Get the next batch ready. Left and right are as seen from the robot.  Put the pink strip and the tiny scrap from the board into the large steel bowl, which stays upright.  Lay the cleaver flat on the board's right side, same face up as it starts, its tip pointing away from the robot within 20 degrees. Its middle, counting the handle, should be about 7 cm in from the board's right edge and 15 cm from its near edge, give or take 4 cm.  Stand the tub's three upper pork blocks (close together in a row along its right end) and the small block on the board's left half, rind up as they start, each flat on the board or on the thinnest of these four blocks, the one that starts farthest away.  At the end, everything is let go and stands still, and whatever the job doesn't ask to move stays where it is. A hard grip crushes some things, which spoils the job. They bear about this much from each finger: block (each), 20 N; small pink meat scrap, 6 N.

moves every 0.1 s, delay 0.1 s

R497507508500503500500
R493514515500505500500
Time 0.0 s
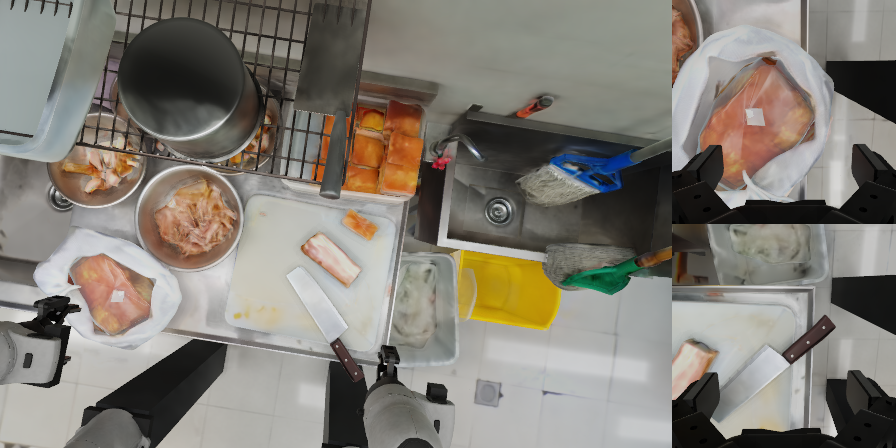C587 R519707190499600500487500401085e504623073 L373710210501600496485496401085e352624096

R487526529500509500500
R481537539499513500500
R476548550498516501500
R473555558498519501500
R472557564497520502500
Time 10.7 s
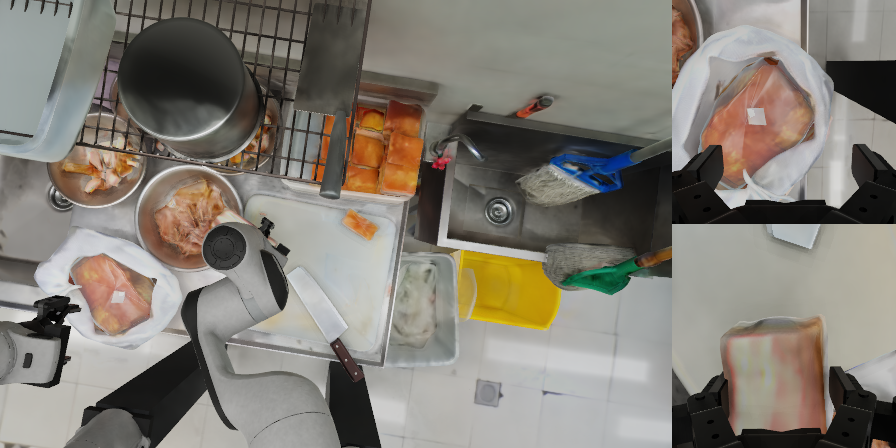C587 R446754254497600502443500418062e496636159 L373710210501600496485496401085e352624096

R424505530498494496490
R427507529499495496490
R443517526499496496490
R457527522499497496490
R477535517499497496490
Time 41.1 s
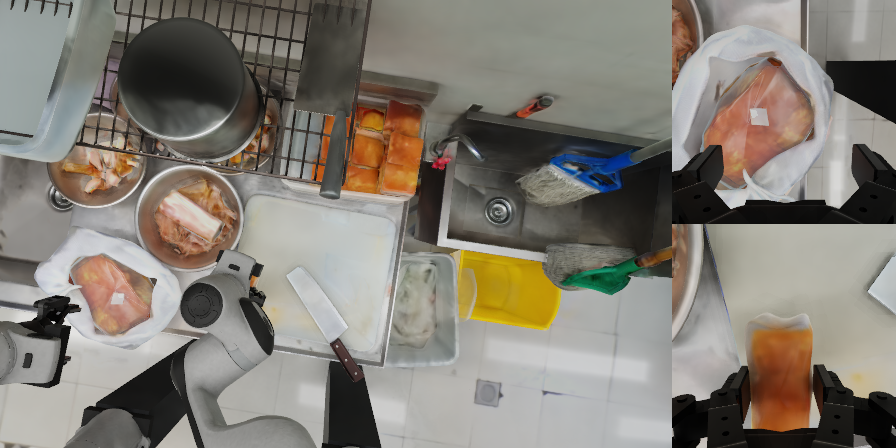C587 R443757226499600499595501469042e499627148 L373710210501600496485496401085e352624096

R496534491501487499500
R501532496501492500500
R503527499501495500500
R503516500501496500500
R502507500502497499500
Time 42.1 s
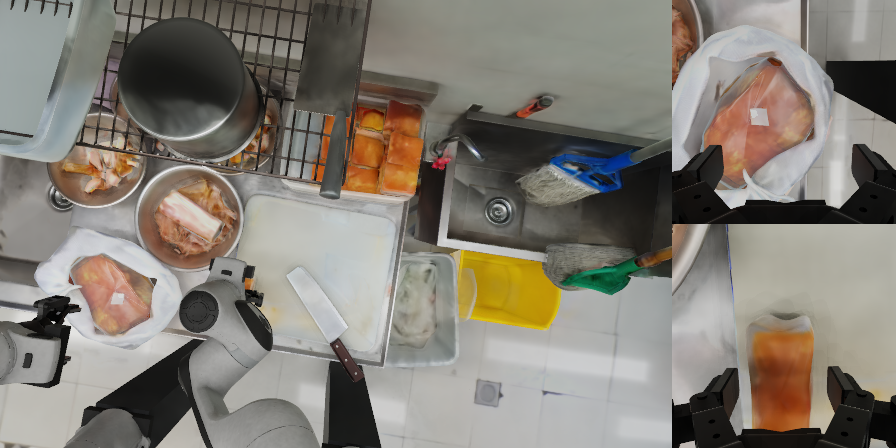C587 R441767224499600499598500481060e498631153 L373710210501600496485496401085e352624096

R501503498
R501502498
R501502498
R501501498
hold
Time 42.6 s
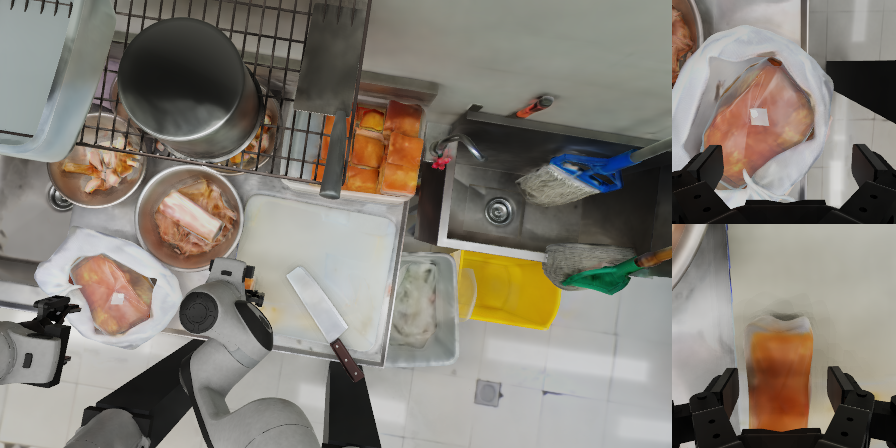C587 R441768224500600500599500483060e498631153 L373710210501600496485496401085e352624096

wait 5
R500487500
R500475500
R506465497500506500500
R511459491499513500500
R522467482498523499500
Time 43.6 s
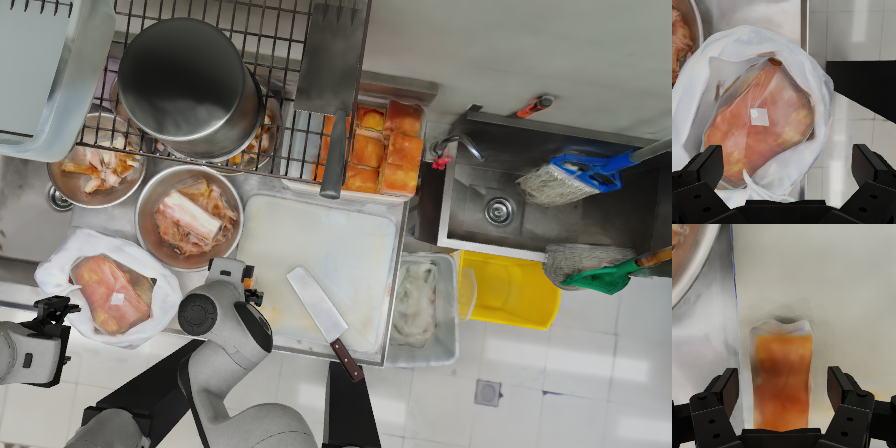C587 R441764225499600502598501480060e498629151 L373710210501600496485496401085e352624096

R530478474498531499500
R536488469497537499500
R539494467497540500500
R539495469498541500500
R538495471499542501500
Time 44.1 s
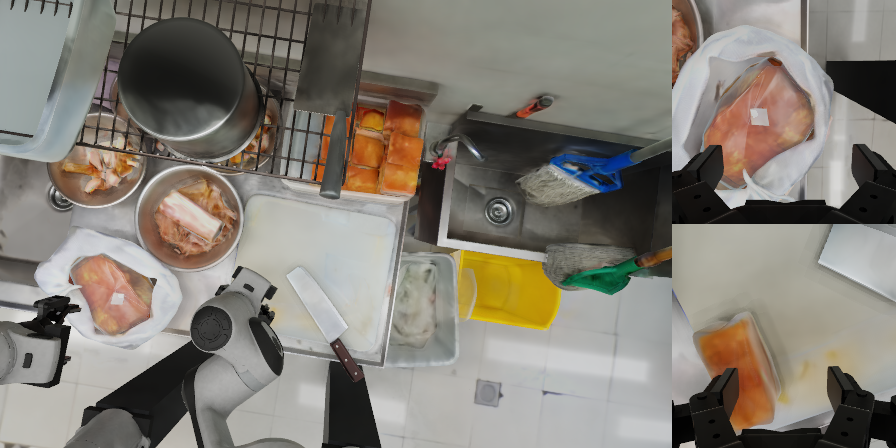C587 R452759218501600500580499440060e500623139 L373710210501600496485496401085e352624096

R537495472500542501500
R536495473500542501500
R536495473501542501500
R536495473501542501500
R536495473501542500500
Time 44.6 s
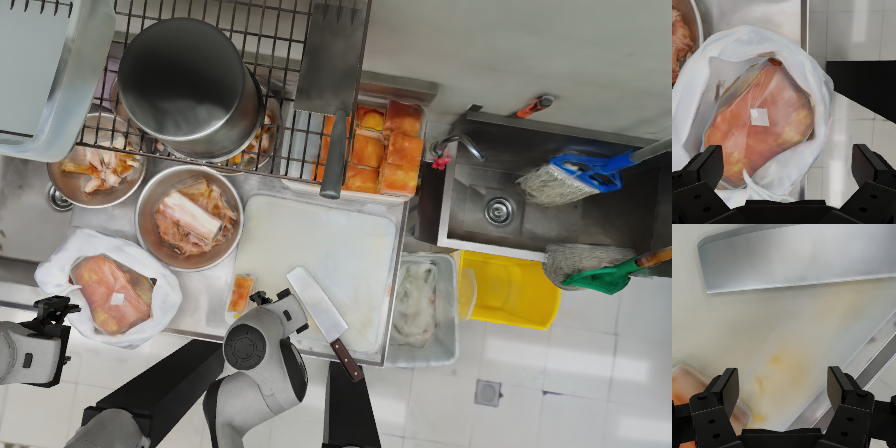C587 R464759210500600500544499410060e501620131 L373710210501600496485496401085e352624096

R536495474500542500500
R536495474500542501500
R535495475501542501500
R535495475501542501500
R535495474501542500500
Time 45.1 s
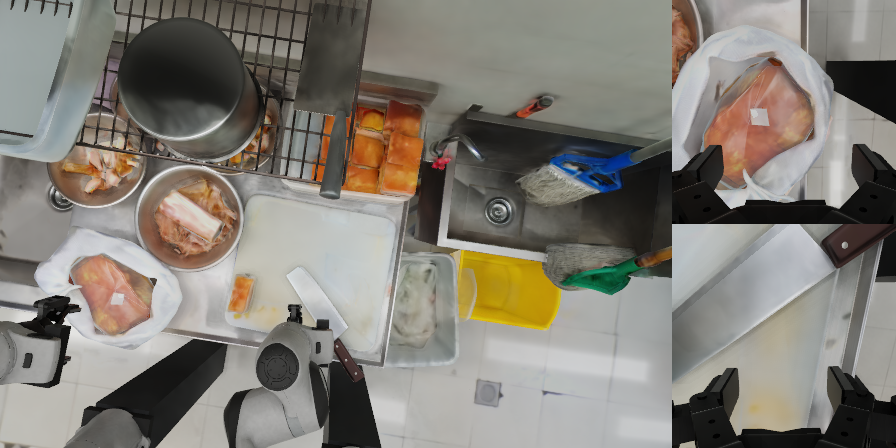C587 R477759202501600499493499400060e502617121 L373710210501600496485496401085e352624096

R535495474501542501500
R535496475501542501500
R535496476501542501500
R535496476501541500500
R531496478501537500500
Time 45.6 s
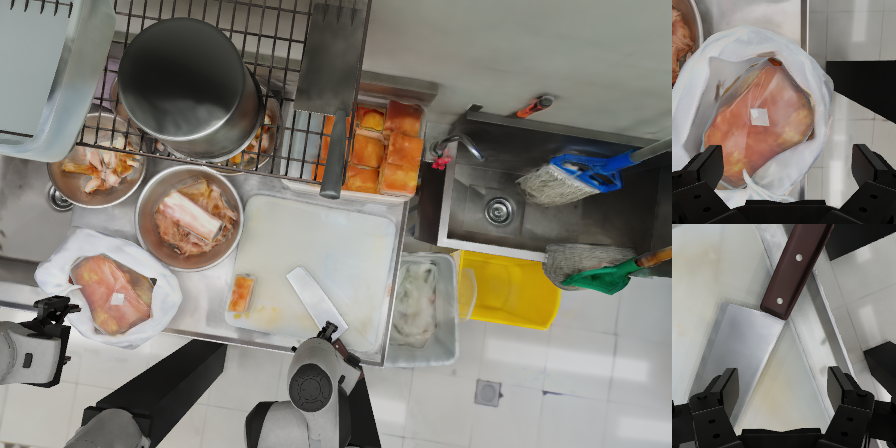C587 R490759194500600499444499417060e502616112 L373710210501600496485496401085e352624096

R527496481501532500500
R519496485501525501500
R514497488501519501500
R508497492501512501500
R504497495501507501500
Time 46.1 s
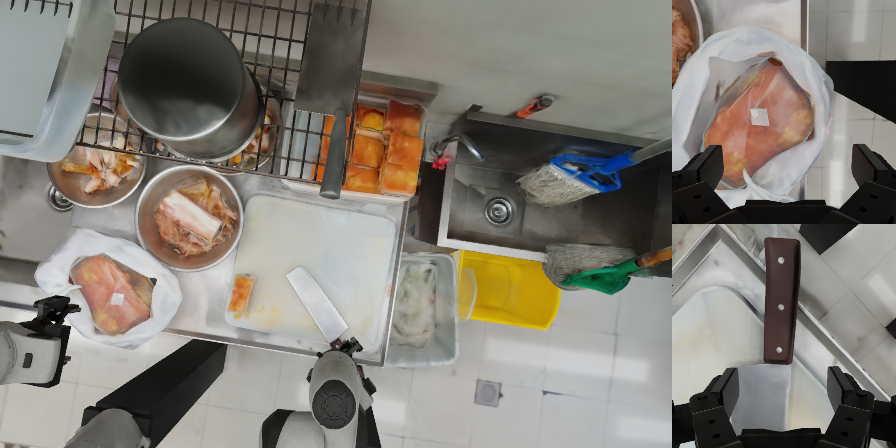C587 R499758189501600499420500440060e501616105 L373710210501600496485496401085e352624096

R501498497501504501500
R500498499500503501500
R500498499
R500498499
R500499499
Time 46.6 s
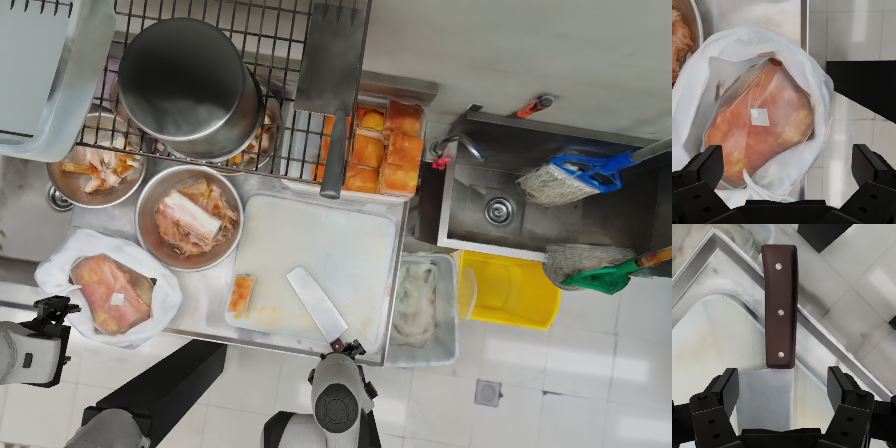C587 R500758188500600500417500444060e501616103 L373710210501600496485496401085e352624096

R500499498
R499499498
R499500498
R499500498
hold
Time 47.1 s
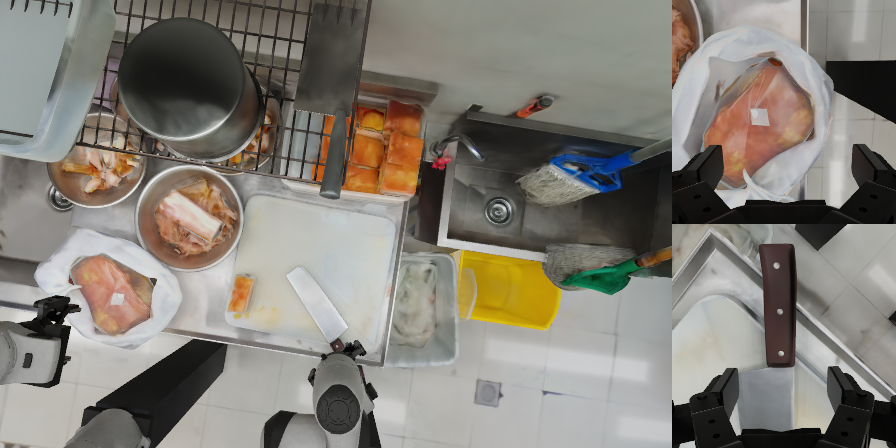C587 R500758188500600501417500445060e501616103 L373710210501600496485496401085e352624096

hold
hold
hold
hold
hold
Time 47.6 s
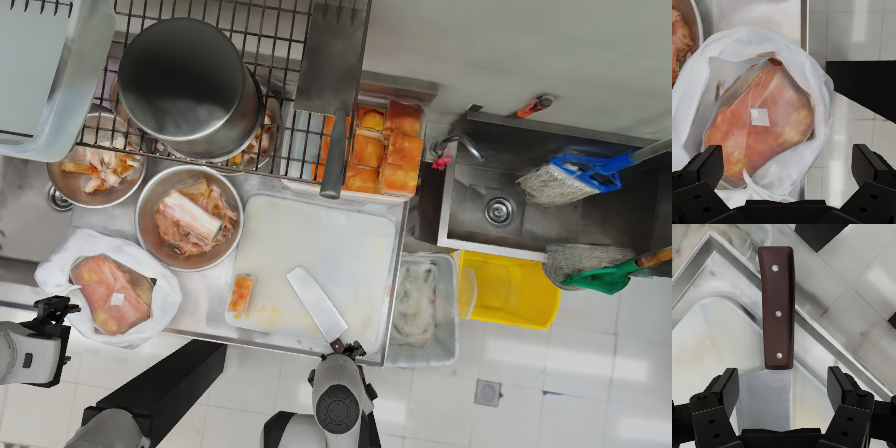C587 R500758188500600500417500444060e500616103 L373710210501600496485496401085e352624096

hold
R499509503
R498518504
R498532506
R497543509
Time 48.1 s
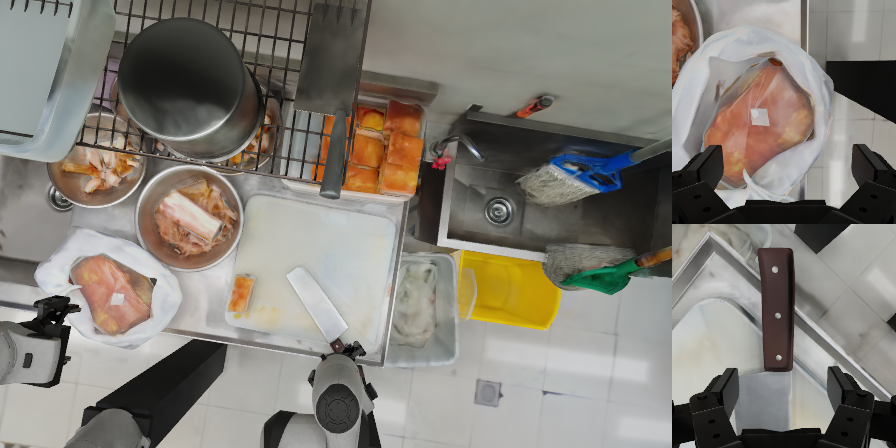C587 R500760188500600500417500444060e501616106 L373710210501600496485496401085e352624096

R497546508
R496545507
R495536507
R493527508
R493518509
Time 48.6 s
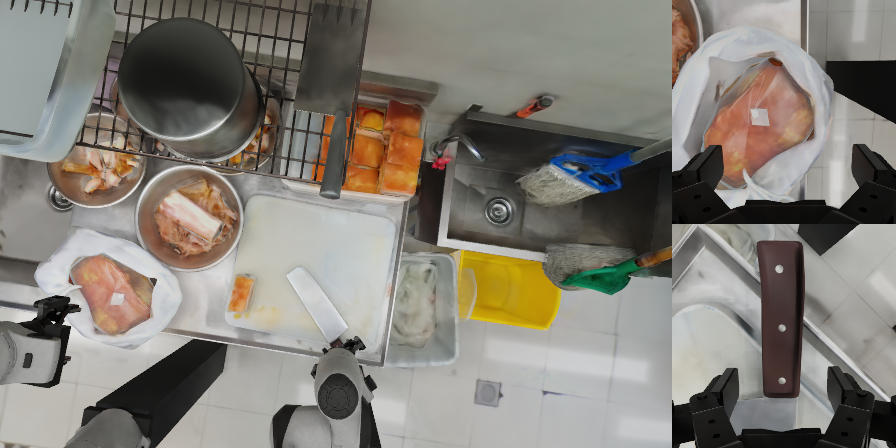C587 R501771187501600499418500443060e504617121 L373710210501600496485496401085e352624096

R493511509
R493507509502501501460
R494506508502501501460
R495505507502501500460
R495506507502501500460
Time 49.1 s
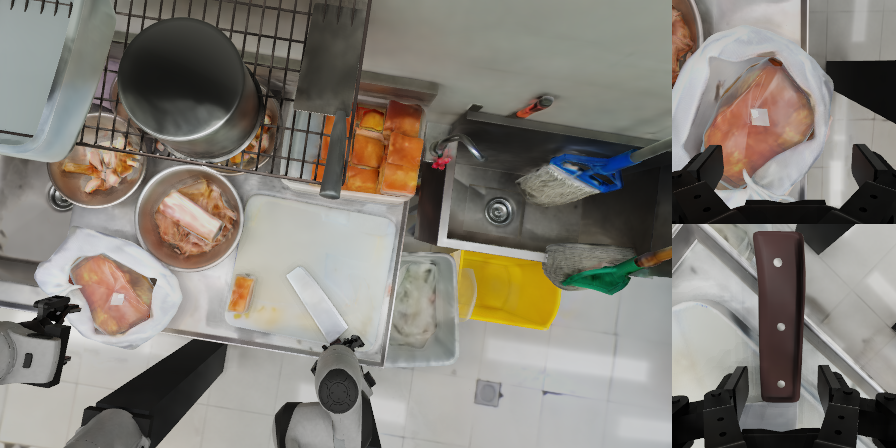C587 R500773188500600498418499443043e506618125 L373710210501600496485496401085e352624096

R495505505501501501461
R497505503501501501470
R500500500500500500472
R500500500500500500472
R500500500500500500472
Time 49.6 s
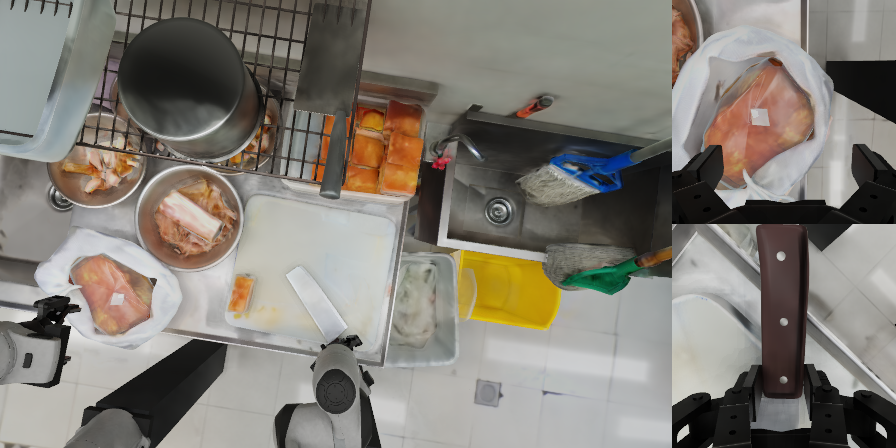C587 R500773189501600500418501443028e506618125 L373710210501600496485496401085e352624096

hold
R500493500
R500486500
R500478500
R500470499
R500468499500498500490
R499468499
R500475498
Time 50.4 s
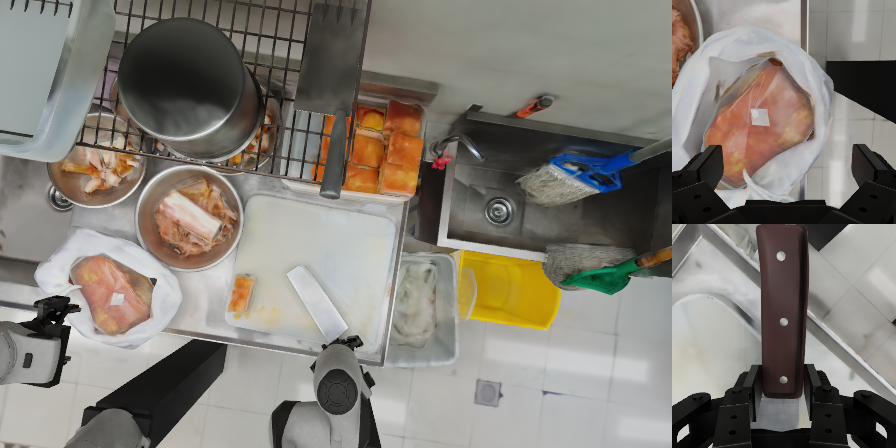C587 R500769190500600499417500444028e504617121 L373710210501600496485496401085e352624096

R500482498
R500487497
R500491496
R500492495
R500492495
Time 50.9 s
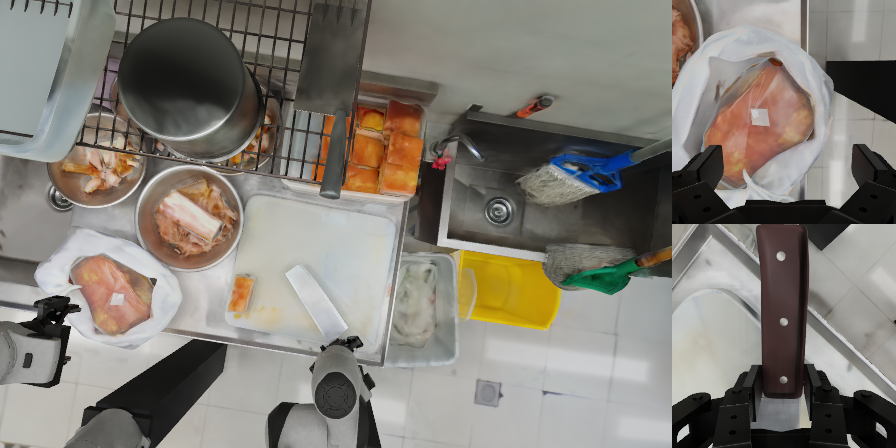C587 R500766190501600500417500444028e502616115 L373710210501600496485496401085e352624096

R500492496
R500493497
R501496498
R501498498
hold
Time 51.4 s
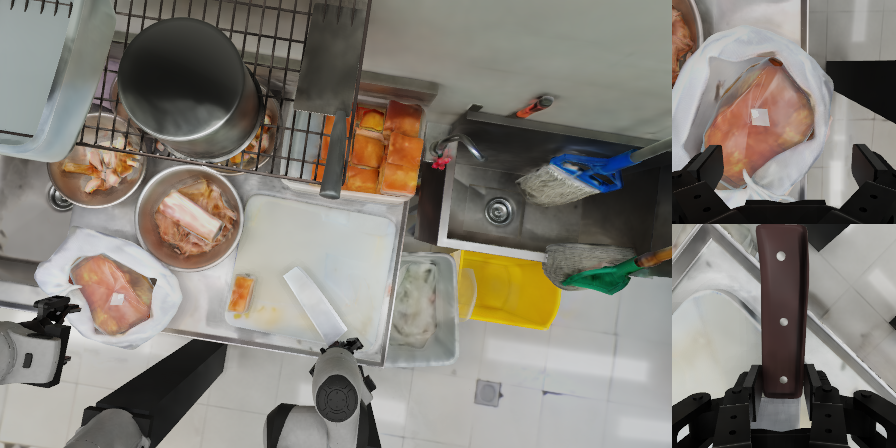C587 R499764189500600500418500443028e502616112 L373710210501600496485496401085e352624096

hold
R500502500
R500502501
R499502501
R499502502
R499502502
R499502502
R499502502
R501501507500505501490
R503501512500510501490
R505501521501519501490
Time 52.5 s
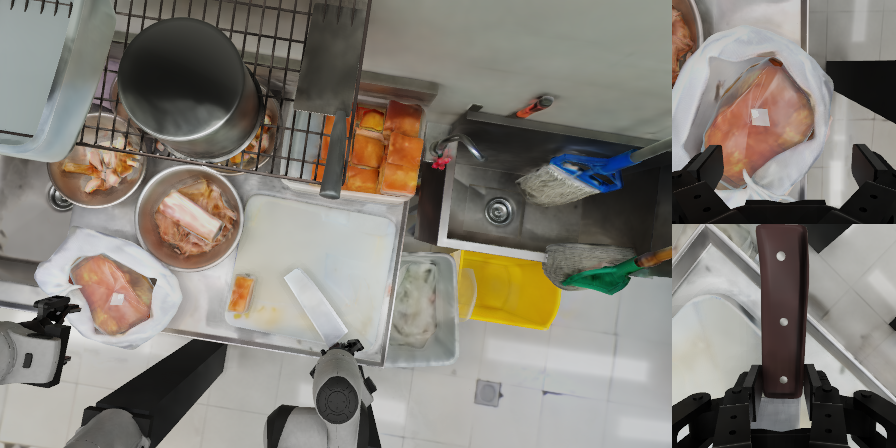C587 R500764189500600499417500444028e502616112 L373710210501600496485496401085e352624096

R508501528501525500490
R510502536500531500490
R511503541500535499490
R510504543500537500490
R509505543499537500490
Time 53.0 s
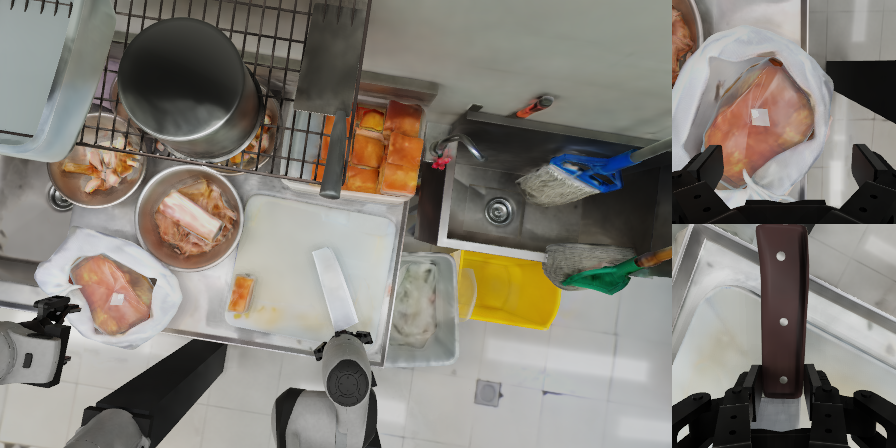C587 R504763199499600501402499478028e505617120 L373710210501600496485496401085e352624096

R508509539499534500490
R506513534499530500490
R504522524498521499490
R502529516499513499490
R501528511500507499490
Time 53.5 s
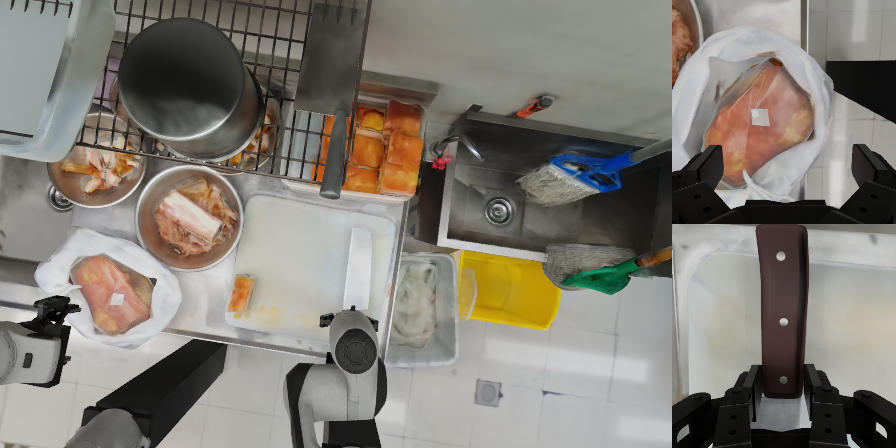C587 R506767209499600500400499510028e510619131 L373710210501600496485496401085e352624096

R500524508501504500490
R499515507501503500490
R498507508
R498502508502502499527
R498501507502501499527
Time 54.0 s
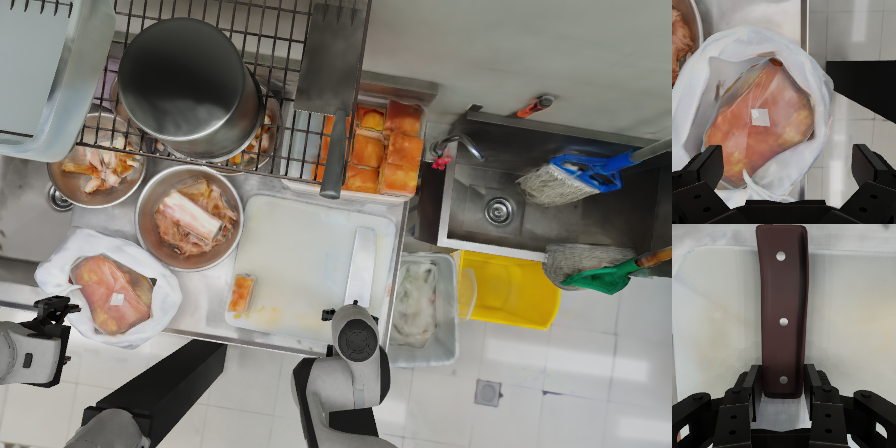C587 R507773210499600498401499514028e514622139 L373710210501600496485496401085e352624096

R498501506502501499527
R498501505502501499519
R498502503501501499511
R498503501
R499503500
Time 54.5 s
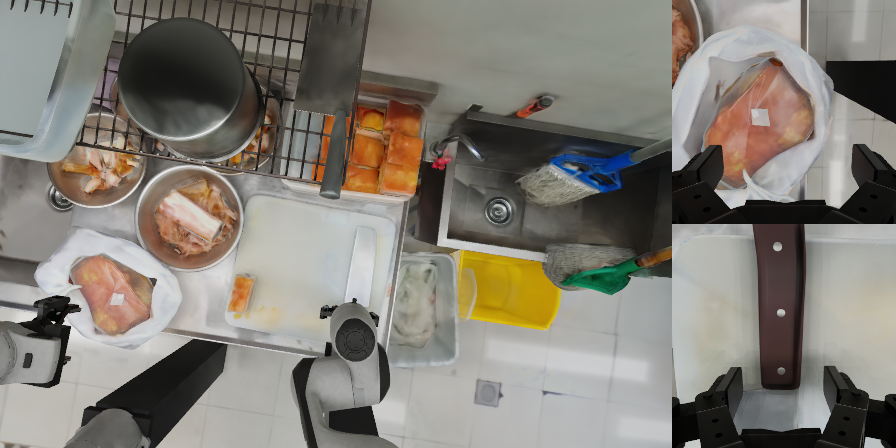C587 R507773211500600500401500515055e514622139 L373710210501600496485496401085e352624096

R500502500
hold
hold
hold
hold
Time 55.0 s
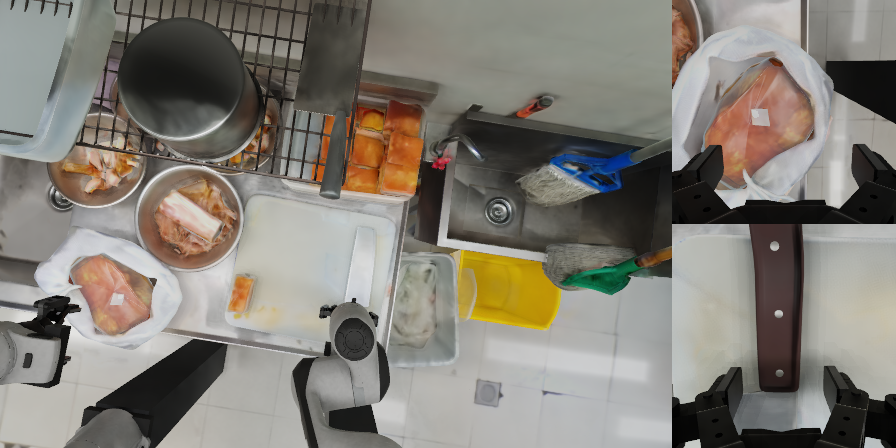C587 R506774211500600500401500515055e514622139 L373710210501600496485496401085e352624096

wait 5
R500488499
R500477499
R504466511502500500500
R508458520504500500500
R517460540508501499500
R523466554510501498500
R528473565511502498530
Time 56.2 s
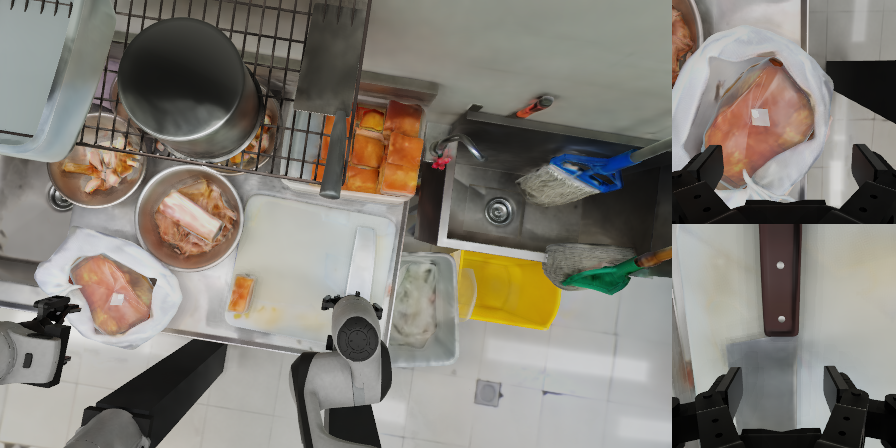C587 R509763221501600508401499517055e512621135 L373710210501600496485496401085e352624096

R531479573512502498530
R532485578514503498527
R530488582514503498518
R528490583514503498510
R526490585514503499500
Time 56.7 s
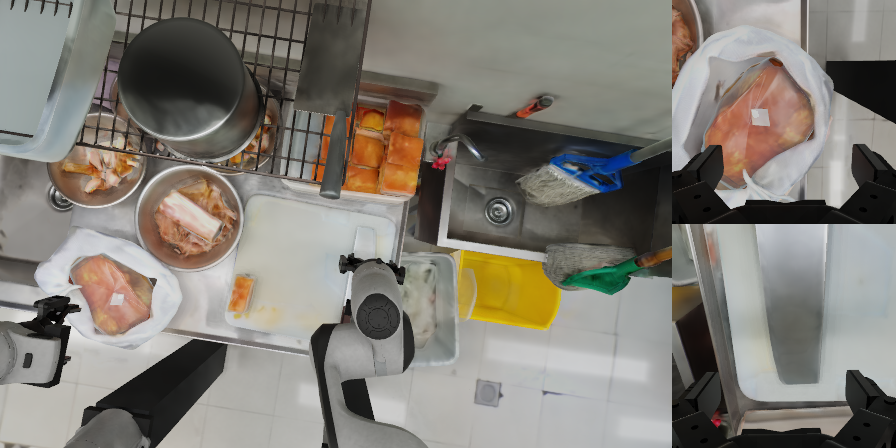C587 R521753247506597526402501519084e516624141 L373710210501600496485496401085e352624096

R525489585515503499500e501525544
R525488584515503498500e496527544
R521490575513503498500
R517491567511502498500
R513494552509502499500
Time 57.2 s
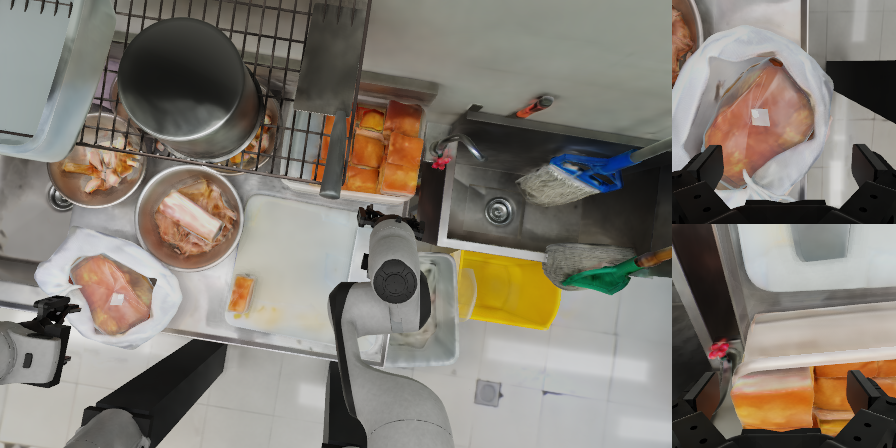C587 R531748274510590542402501522085e517631154 L373710210501600496485496401085e352624096

R511495540507502500500
R507498526504502501500e492511515
R503498516503502501500e492507509
R500498509
R498498506
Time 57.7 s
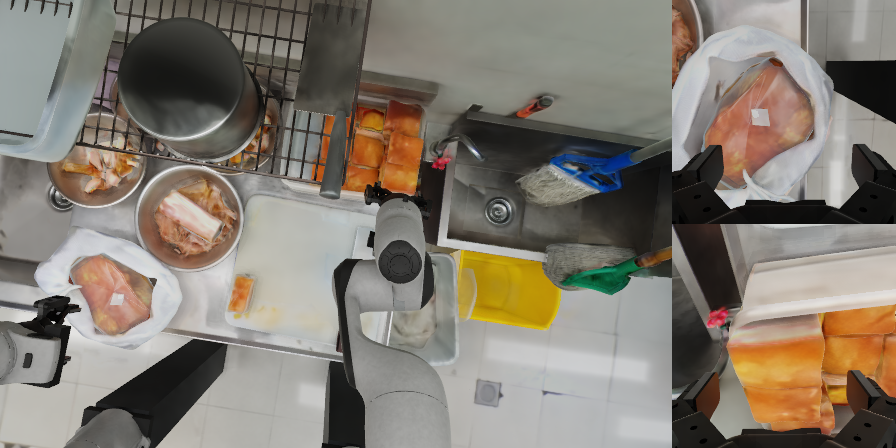C587 R534747286512587548403501524085e516636160 L373710210501600496485496401085e352624096

R500498504
R501498504
R501499503
R500500502
hold
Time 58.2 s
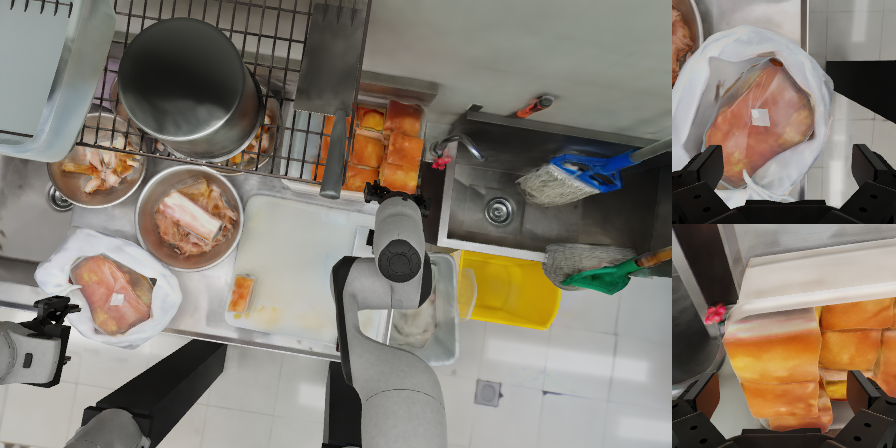C587 R534746287512587549403500524085e515636161 L373710210501600496485496401085e352624096

hold
hold
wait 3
R502507504500498500500
R504514508500495500500
R505523513500494500500
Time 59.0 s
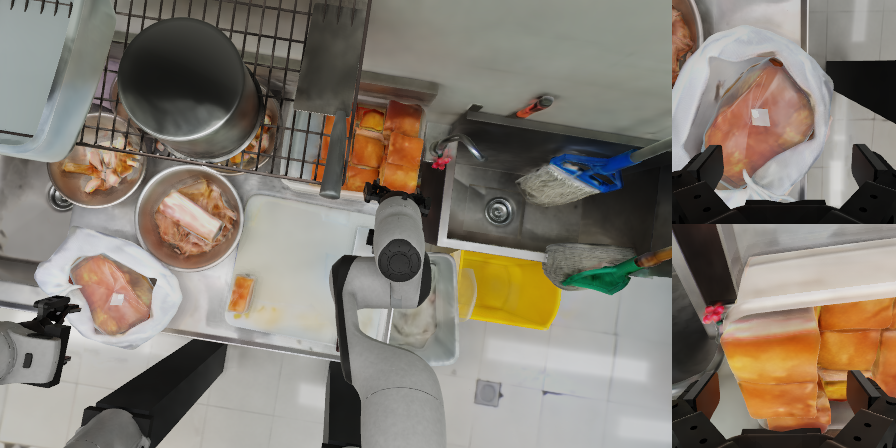C587 R534747287512586549403500523085e516637162 L373710210501600496485496401085e352624096

R506530516500494501500
R504530517500496501500
R502526517500497502500
R500519515
R498512513e502513511
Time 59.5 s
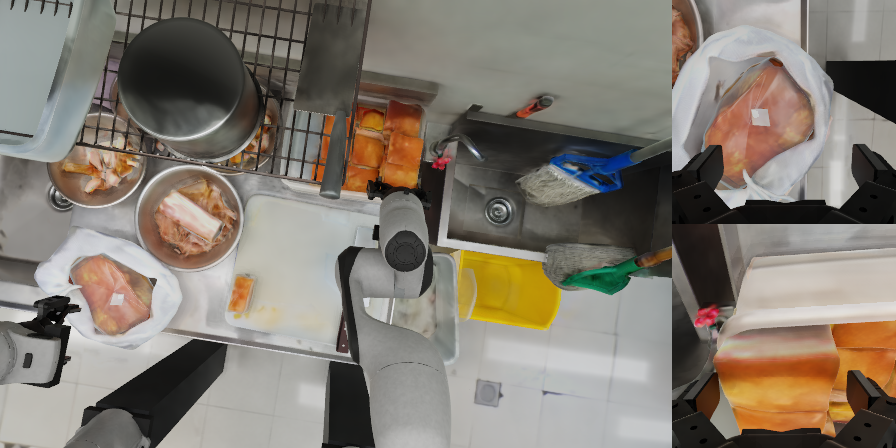C587 R536757291510587549402501518085e519643167 L373710210501600496485496401085e352624096

R498505509e500508506
R498501506
R497499504501500500478
R498498502500500500478
R499499502500500500481
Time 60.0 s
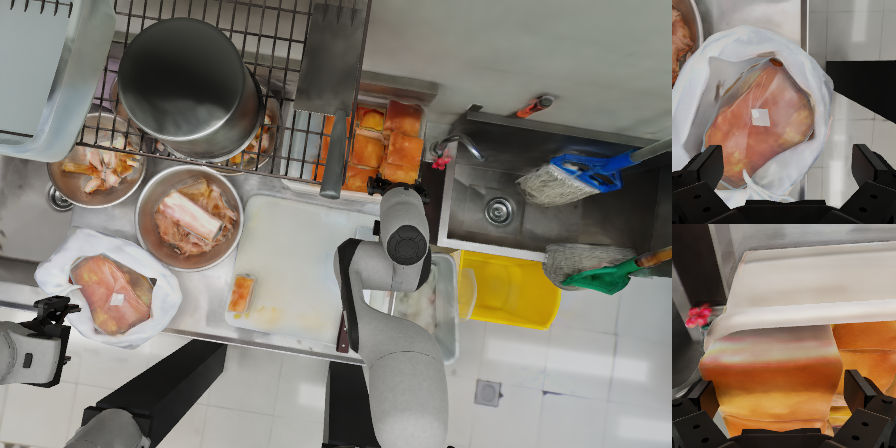C587 R536759293508587549401500517077e519646170 L373710210501600496485496401085e352624096

R499499501500500500490
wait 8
R499490498
R499479497
R498469491
R497459485
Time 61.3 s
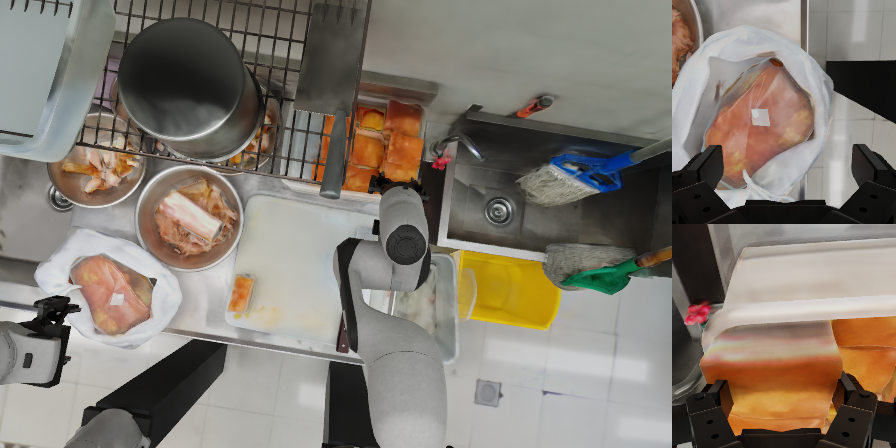C587 R536758294508586550401500517062e518645169 L373710210501600496485496401085e352624096

R497459479
R497463474
R498474475
R498484478
R498490482
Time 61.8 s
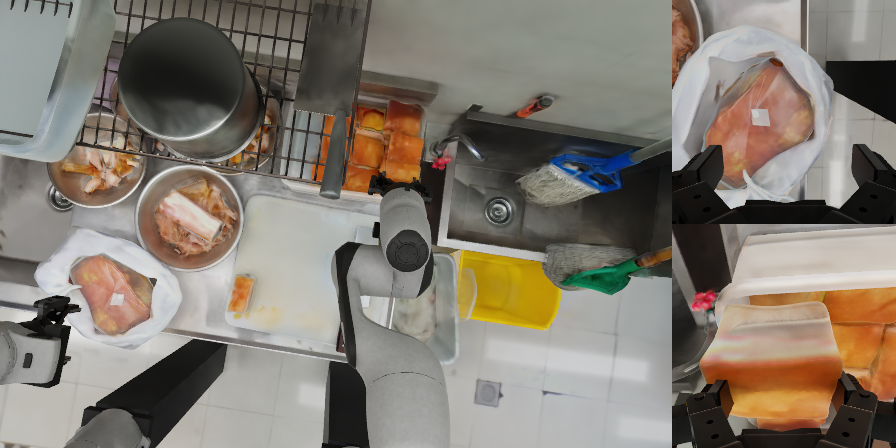C587 R535748291509586550401500516062e518640165 L373710210501600496485496401085e352624096

R499493485
R499493487
R499492489
R500491490
R500492492
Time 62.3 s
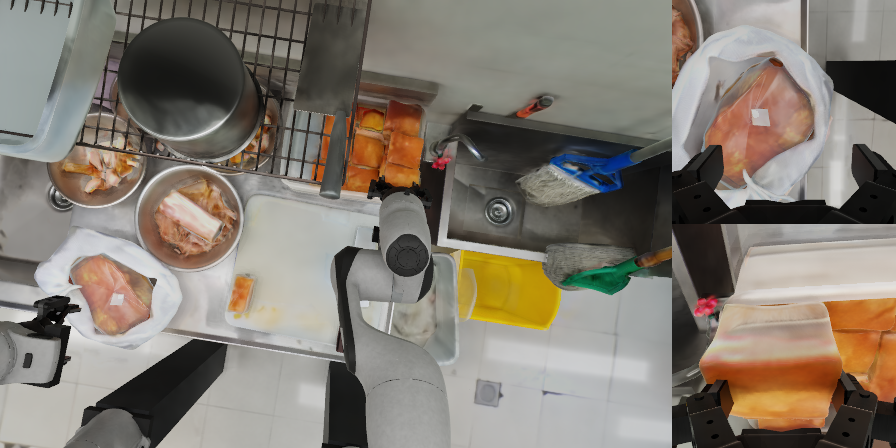C587 R535748289509586550401500516062e517638163 L373710210501600496485496401085e352624096

R500495495
R500499498
hold
R501503502
R501503503
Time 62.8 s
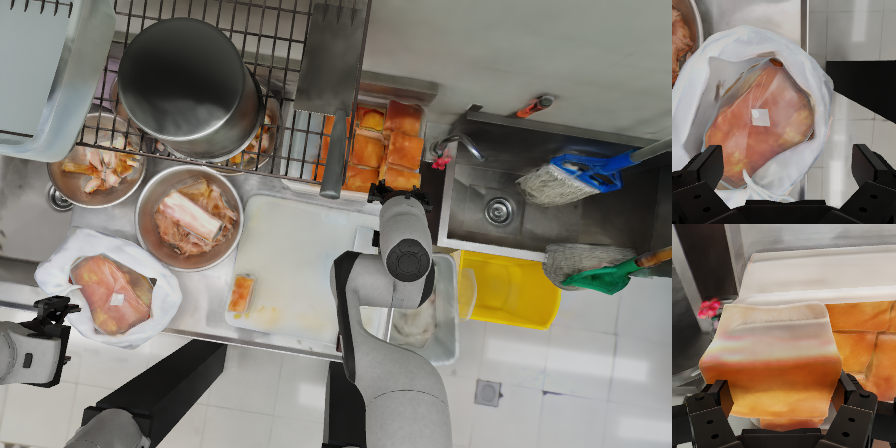C587 R534746287508587549401500517062e517636161 L373710210501600496485496401085e352624096

R501502503
R500502504
R500502504
R500502504
R500502504
R501501504
R501500504
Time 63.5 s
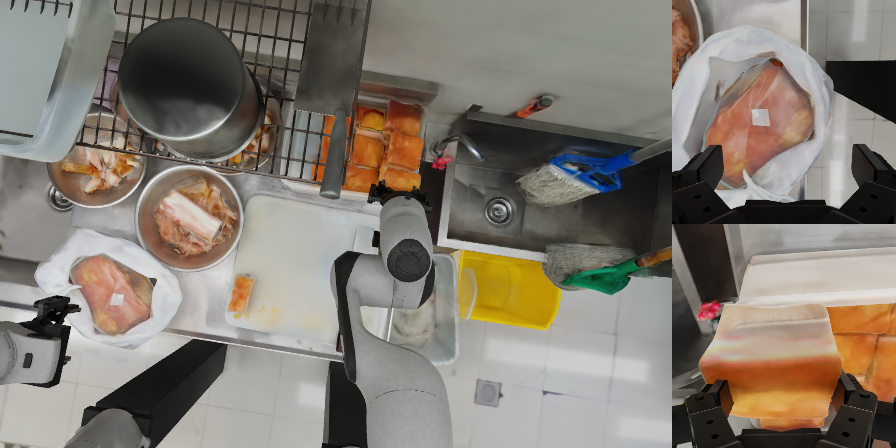C587 R534746287508587549401500517062e517636161 L373710210501600496485496401085e352624096

R501500504
R501499503
hold
hold
hold
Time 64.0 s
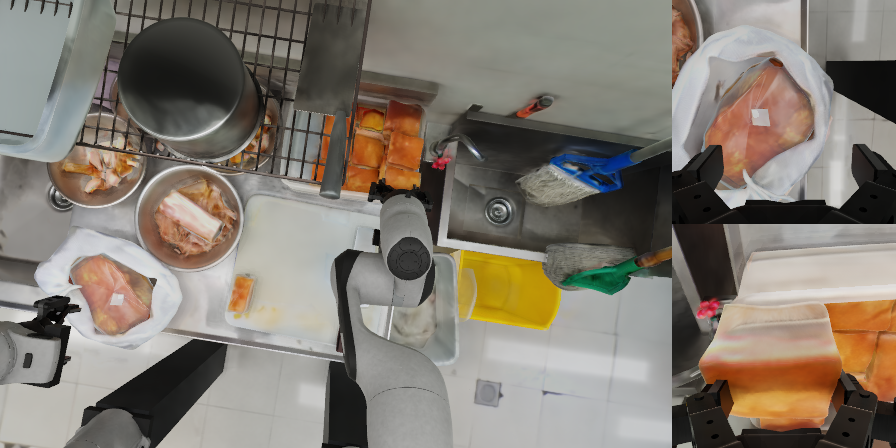C587 R535746288508587549401500517062e517637161 L373710210501600496485496401085e352624096

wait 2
R494501490
R487502481
R473503468
R459503457
R447501453
R440499453
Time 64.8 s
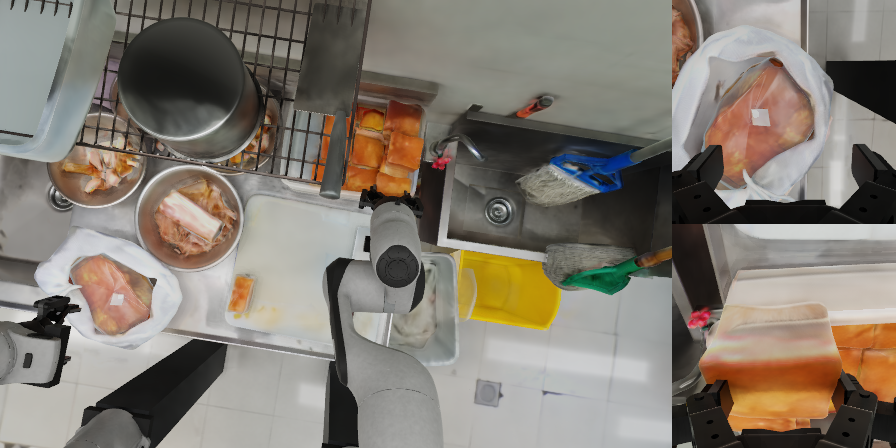C587 R526750282508587549401500516062e512635160 L373710210501600496485496401085e352624096

R437498460
R436499467
R437501474e452493482
R438503479e450497484
R438505482
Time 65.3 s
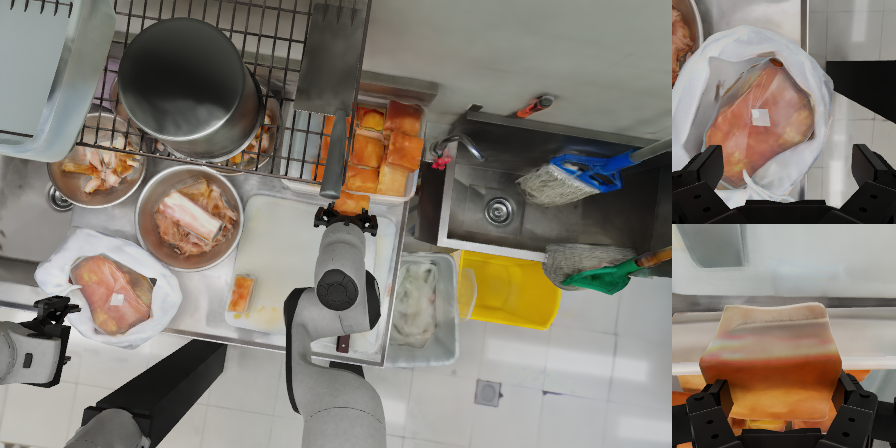C587 R503751274508587548401500515062e499632155 L373710210501600496485496401085e352624096

R438506485
R442508488
R445510490501503500500e450512489
R457519493501504500500e453517495
R467526496501503499500
